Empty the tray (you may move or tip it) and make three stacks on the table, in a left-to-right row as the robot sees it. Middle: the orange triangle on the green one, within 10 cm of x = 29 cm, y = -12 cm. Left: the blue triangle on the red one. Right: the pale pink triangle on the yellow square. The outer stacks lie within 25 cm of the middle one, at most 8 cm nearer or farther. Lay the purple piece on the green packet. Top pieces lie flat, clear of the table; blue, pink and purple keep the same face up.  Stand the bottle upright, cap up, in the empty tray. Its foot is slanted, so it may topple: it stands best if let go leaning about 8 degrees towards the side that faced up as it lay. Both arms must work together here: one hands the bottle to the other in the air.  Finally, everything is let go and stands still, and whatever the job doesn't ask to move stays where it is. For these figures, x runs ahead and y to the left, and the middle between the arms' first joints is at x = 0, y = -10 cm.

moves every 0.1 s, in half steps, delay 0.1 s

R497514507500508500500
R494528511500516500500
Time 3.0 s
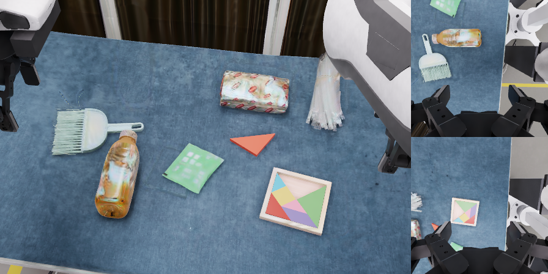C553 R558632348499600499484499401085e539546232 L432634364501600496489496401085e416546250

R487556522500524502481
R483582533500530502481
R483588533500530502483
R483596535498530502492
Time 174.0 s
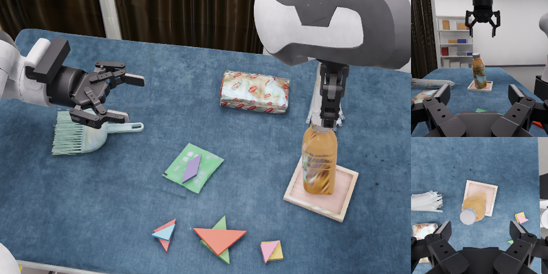C553 R547646376513599497476500403085e550539268 L468667398597500477477500403084e401568345

R497568549479502495500
R502580542481500495500
R509588529485498496500
R511574517490496500500
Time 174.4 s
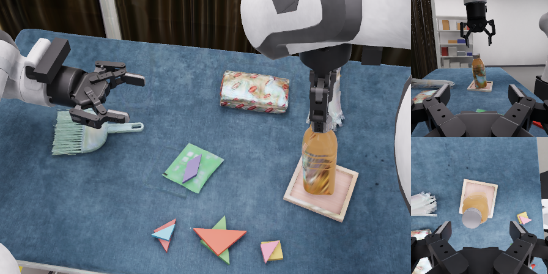C553 R547656380515598487473491404085e545540281 L468667398597500477477500403084e401568345

R514574510496496501500
R517574507
R519568505505494503500
R518564499505494503500
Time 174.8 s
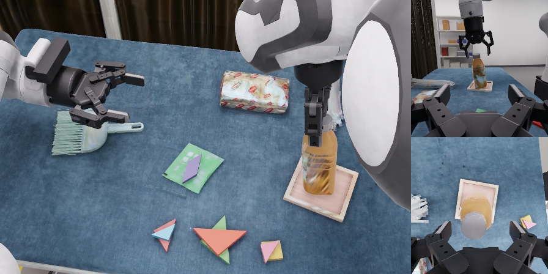C553 R547667380516597482472487405085e542542290 L468667398597500477477500403084e401568345

R516550498505494503500
R512536498505494503500
R510520500507494505460
R508512501507494505460
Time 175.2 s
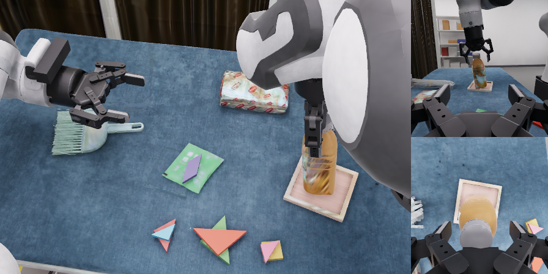C553 R549674380517597481472486405084e541543294 L468667398597500477477500403084e401568345

R508506501507494505460
R508506501507494505460
R508506499505494505460
R508506497505494505460
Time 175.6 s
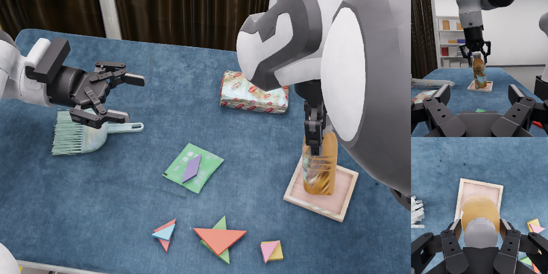C553 R549674380517597482473487405055e541543295 L468667398597500477477500403084e401568345

R508506497505496503460
R508506497505498503460
R508506499504498501460
R508506499
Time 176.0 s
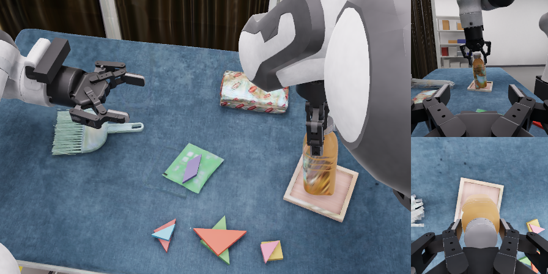C553 R549674380516597483474487404054e541543294 L468667398597500477477500403084e401568345

R506506499
R506506499
R506506501
R506494501
R506482501
R509468493508498501490
R512456486512498502490
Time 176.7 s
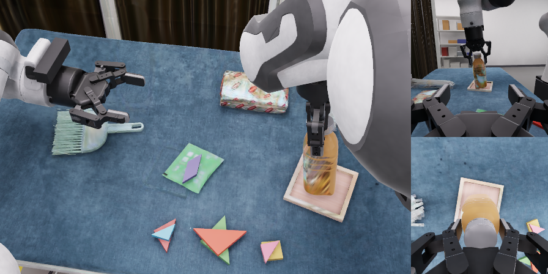C553 R549674380515597483474488404054e542543293 L468667398597500477477500403084e401568345

R514454476521498503490
R515454467525498502490
R512460470521498503490
R506472473518500501490
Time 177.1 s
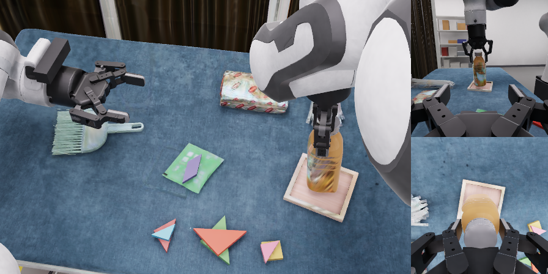C553 R551672378513599491475494403054e544541288 L468667398597500477477500403084e401568345

R503484481516500500490
R500490490514500500490
R501494494510502498490
R502496498508502497490
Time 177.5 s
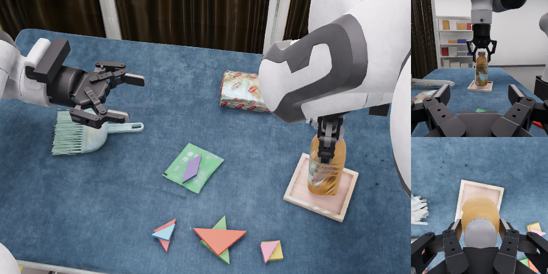C553 R551672375512599496476499403054e546540282 L468667398597500477477500403084e401568345

R502494502508504497490
R503492506506504497490
R503492506505504495490
R503492506505504495490
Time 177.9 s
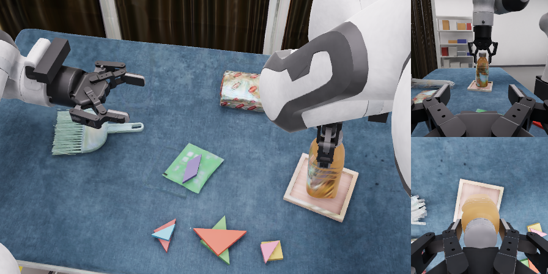C553 R551673374511599498476500403054e546540282 L468667398597500477477500403084e401568345

R505492505505502495490
R503492506504502497490
R503492506
R503492506
R503492506
R503492506
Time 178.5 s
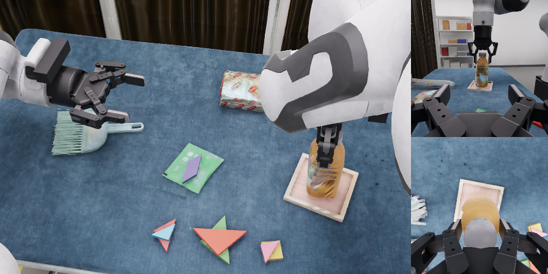C553 R551673375511599498476501403054e546540282 L468667398597500477477500403084e401568345

R503492506
R502492502
R502492500
R500492500
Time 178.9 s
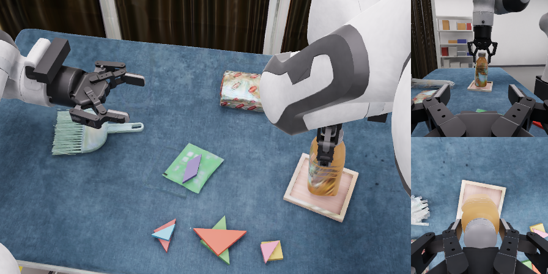C553 R551673375512599499475502403054e546540282 L468667398597500477477500403084e401568345

R500494500
R500494498
R500496498
hold
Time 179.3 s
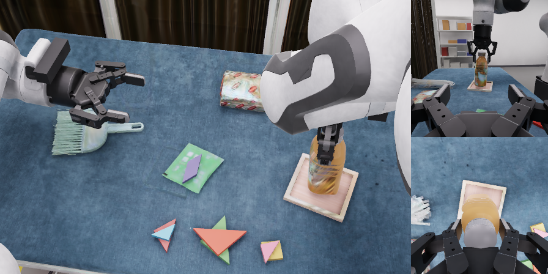C553 R551672376512599500475503403054e547540282 L468667398597500477477500403084e401568345

hold
R501500496
R501500496
R501500496
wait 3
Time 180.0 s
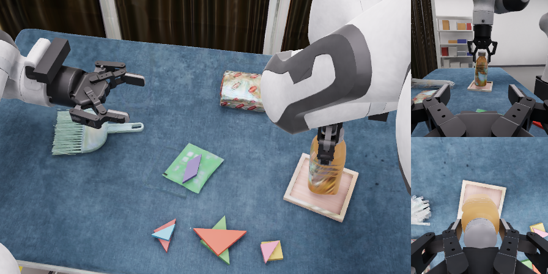C553 R551672375512599500475503403054e547540281 L468667398597500477477500403084e401568345

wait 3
R500506500
R500512500
R500518502
R500522502
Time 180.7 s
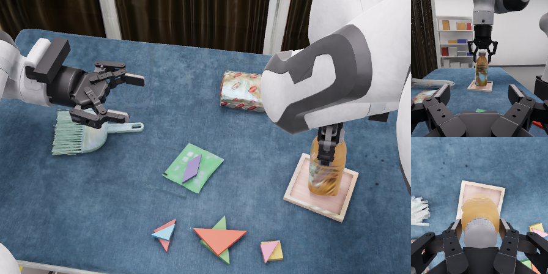C553 R551672375512599499475502403054e547540281 L468667398597500477477500403084e401568345

R499524504
R499526508
R500526510
R500524512
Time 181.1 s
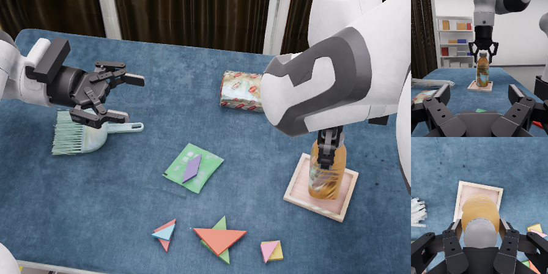C553 R551673374512599498475501403054e547540281 L468667398597500477477500403084e401568345

R500524512
R500526512
R500524512504500499516
R500524512504500499516
R500522510502500500531
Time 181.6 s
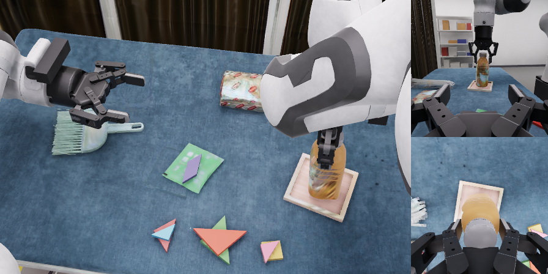C553 R551674374512599499475502403056e546540282 L468667398597500477477500403084e401568345

R501518506500500498527
R498500502500500498519
R496478503500502500510
R492442503
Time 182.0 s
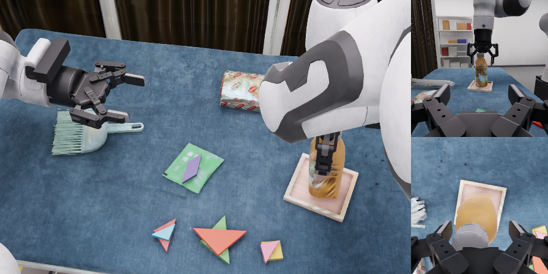C553 R551676375513599499475502403084e546540284 L468667398597500477477500403084e401568345

R488412504
R484376498
R479352493
R478350487
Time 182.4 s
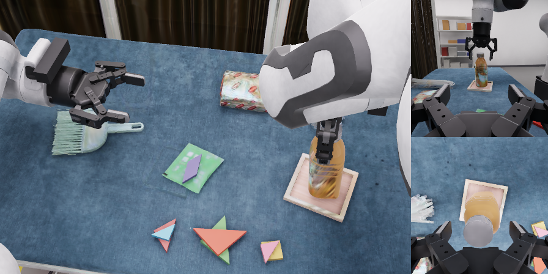C553 R551668377513599501475504403085e547539279 L468667398597500477477500403084e401568345

R479356483
R483384480
R487406480
R489440479
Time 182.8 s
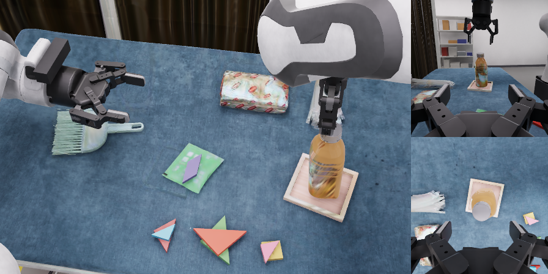C553 R548650378512599502475505403085e550538269 L468667398597500477477500403084e401568345

R491462481494500499500
R493476481494500499500
R493480481494500499500
R493480483494500499500
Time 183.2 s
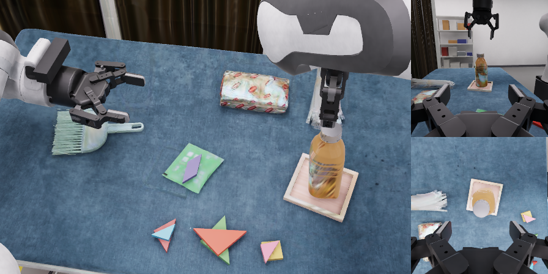C553 R548647378512599502475505403085e550538266 L468667398597500477477500403084e401568345

R493480483494500499500
R494482485
R496484488
R497490492
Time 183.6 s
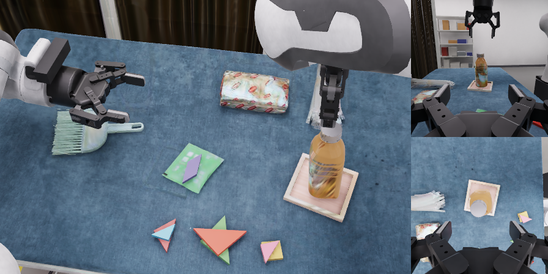C553 R548645376513599500476503403085e550538265 L468667398597500477477500403084e401568345

R497496494
hold
R498504498
R498506500
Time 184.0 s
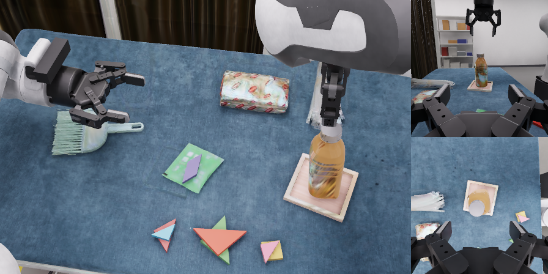C553 R547644375513599499475503403085e551539264 L468667398597500477477500403084e401568345

R498506500
R500506500
R500506500
R500506500
R500506500
R500506500
R500504502
R500504502
hold
hold
hold
hold
R499500504
R499500504
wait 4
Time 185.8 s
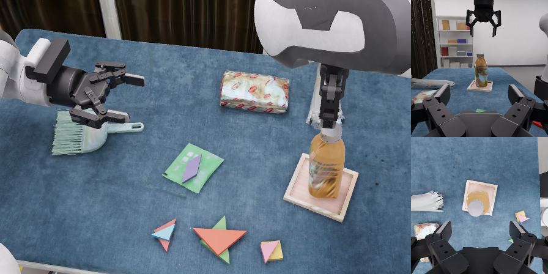C553 R547644375513599499475502403085e551539264 L468667398597500477477500403084e401568345

hold
hold
hold
hold
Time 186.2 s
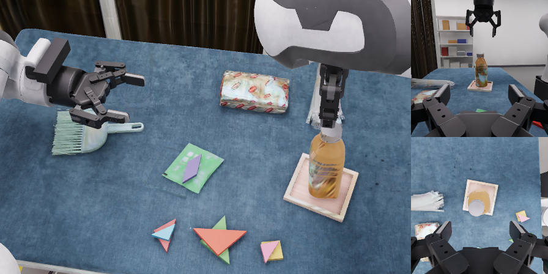C553 R547644375513599499475503403085e551539265 L468667398597500477477500403084e401568345

hold
hold
hold
hold
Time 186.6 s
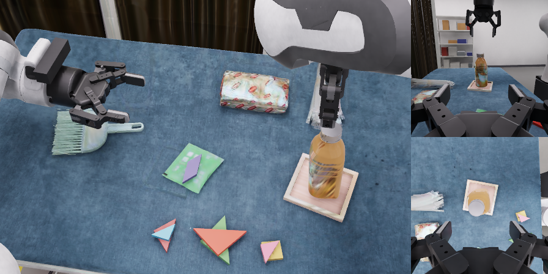C553 R547644375513599499475503403085e551539265 L468667398597500477477500403084e401568345

done
